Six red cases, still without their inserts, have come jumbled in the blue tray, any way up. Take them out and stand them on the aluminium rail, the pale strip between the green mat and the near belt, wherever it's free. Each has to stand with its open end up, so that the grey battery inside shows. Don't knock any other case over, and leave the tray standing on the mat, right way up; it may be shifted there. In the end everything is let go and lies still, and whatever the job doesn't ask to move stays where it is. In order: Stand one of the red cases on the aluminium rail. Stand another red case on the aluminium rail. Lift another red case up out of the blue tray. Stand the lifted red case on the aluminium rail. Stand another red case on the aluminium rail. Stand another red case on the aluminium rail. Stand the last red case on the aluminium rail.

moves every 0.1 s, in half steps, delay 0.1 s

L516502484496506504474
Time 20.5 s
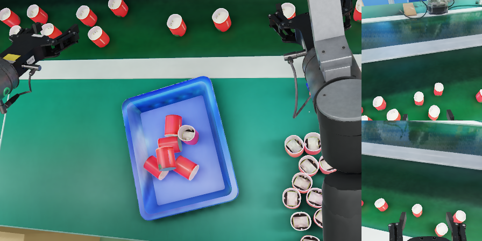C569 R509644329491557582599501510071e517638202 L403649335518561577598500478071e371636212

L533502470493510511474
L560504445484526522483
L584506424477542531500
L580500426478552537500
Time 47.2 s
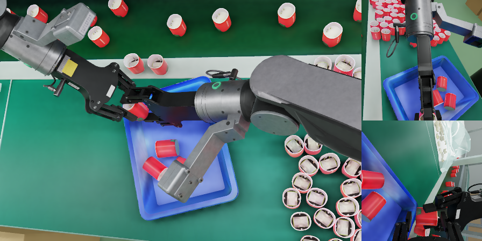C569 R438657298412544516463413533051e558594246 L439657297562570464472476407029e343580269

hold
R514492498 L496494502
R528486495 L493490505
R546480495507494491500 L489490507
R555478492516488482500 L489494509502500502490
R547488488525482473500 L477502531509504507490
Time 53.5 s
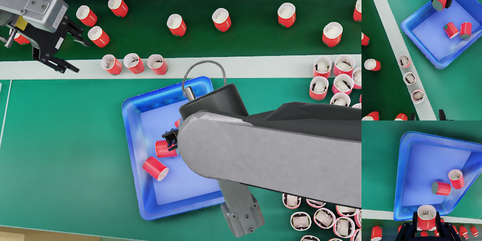C569 R461658289462589527411473465029e560582249 L411656323530594486458500409043e345563272

R525508539478572535490
R524508537476570537490
R526510535472568539490 Le509484505
R524510537471566542490e515522456 Le509482507
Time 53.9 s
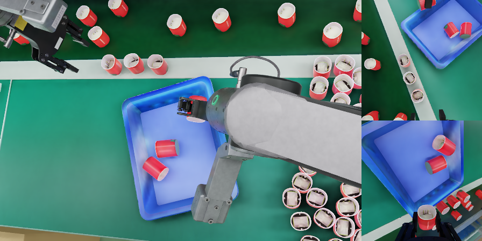C569 R465658297454582533417447518029e565584241 L411656323531594486459500409043e345563272

R524510537471566542490e511522458
R524512533467564544490
R524514531465562546490
R526516537465560544490
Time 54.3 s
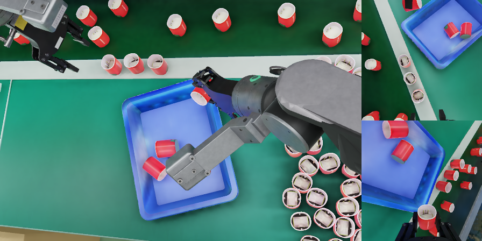C569 R468658305445574539457435563029e567588233 L411656323530594486458500409043e345561272

R524518535463556547490
R523516538461554549490
R524520535459552549490 Le509486505
R524522537459550549490 L511502487500500502495e506482503
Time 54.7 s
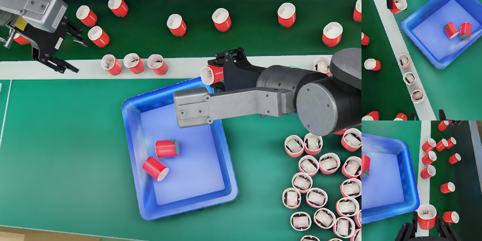C569 R471660312437564544510450586029e567591230 L411656323531594486459500409043e346561273

R523524540458548551490 L517502476503502506495
R520528536461540545490 L538504447507506509500
R517534528466532538490 L550506428510508513500
R508542513477520527490e483540496 L557506415512510517500
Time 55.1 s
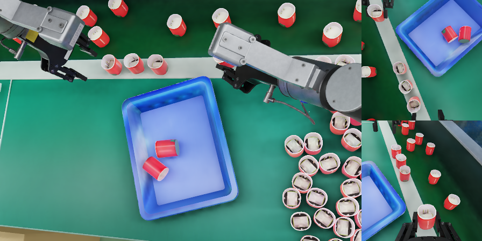C569 R475664320431554548549487586029e566596229 L416657316525596489457501410039e347558273

R502550504486512516490e481540494 L557506415512510521500
R498544496491506509490 L558506413513512523500
R498532496 L559506415515514524500
R500516498498500500516 L561506414515514524500
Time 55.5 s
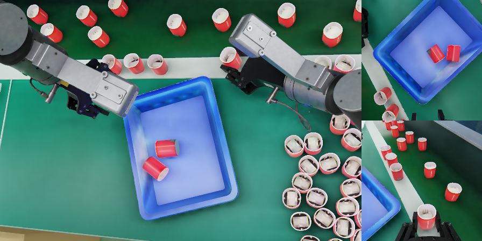C569 R476671322429550549556500583029e563602228 L427659301509600499452503412039e353555277

R500510496500500500516 L560508412513514525500e595514551
R500506496500500500513 L558510411511514525500e608524550
R500506496 L560510410509512523500
R505482493 L562510410509512521500
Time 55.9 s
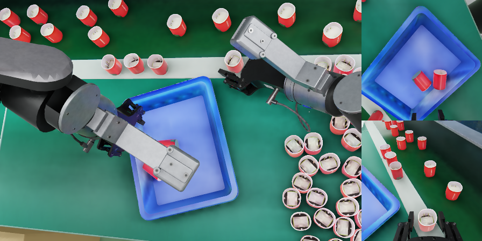C569 R476672322429550549557500582044e563602228 L438660285491599509445503416039e373556286

R513456488 L562512410508512519500
R530432484 L540512447510510517500e654442488
R544426479 L525514471510506513500e609464483
R550446478 L507516493507504505500
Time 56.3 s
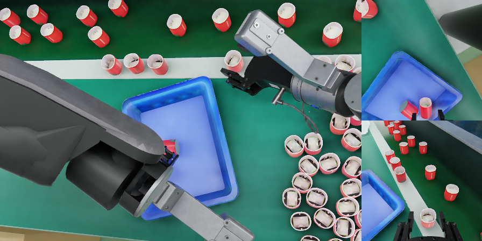C569 R480663318428550548556501583044e566597225 L449662269481597513441499419039e401551288

R546464479 L496516504
R527482487 L493512505e513486494
R509496495 L494506503e513484492
L495500509
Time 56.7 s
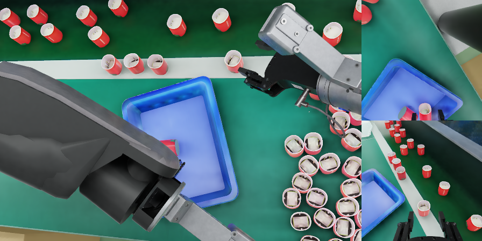C569 R487657315429551549557500582044e570589220 L449664268480597515440500420039e407550287

L497502506
L496502504
L496502504
hold
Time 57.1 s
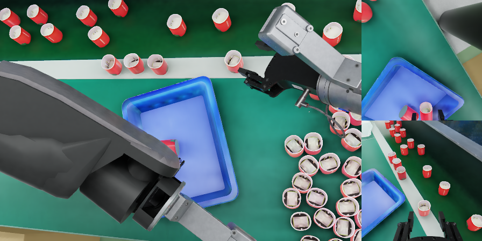C569 R487657315429551549557500582044e570589220 L449664269480597515440500420039e407549287

hold
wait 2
L496514504
L493528507
L487546506
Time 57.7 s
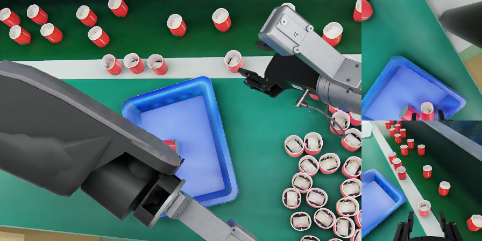C569 R487657315429551549557500582044e570589220 L448666270480597516440501420039e408549287

L487556506e511530505
L485540506e506518503
L483518508
L487504506
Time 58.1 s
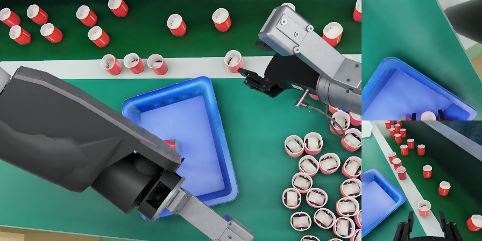C569 R487657315429551549557500582044e570589220 L446674272480597516440501420039e409553288

L488502503
L494500501498500500477
L496500500498500500477
L498500500500500500485
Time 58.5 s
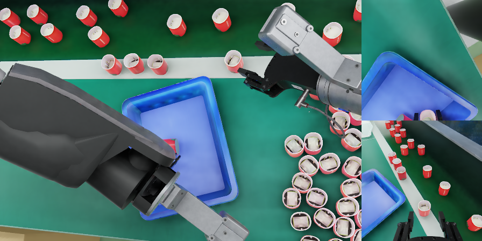C569 R487657315429550549557500582044e570589220 L445675272480597515440500420029e408553288

L498500500500500502491
L498500498500500502491
L498500498500500500491
L500478498
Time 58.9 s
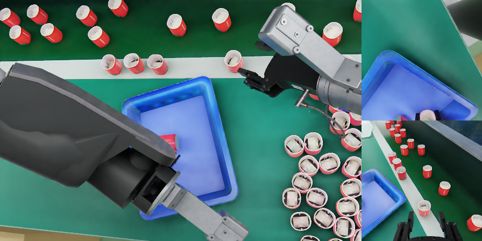C569 R487657315429550549557500582044e570589220 L444674273480597515440500420026e407552288

L500454498
L502436502
L502430504
L502456504
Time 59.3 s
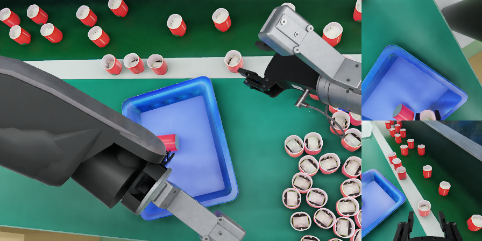C569 R487657315429550549557500582044e570589220 L444666272480597514440499420026e405546286

L501482506
hold
hold
hold
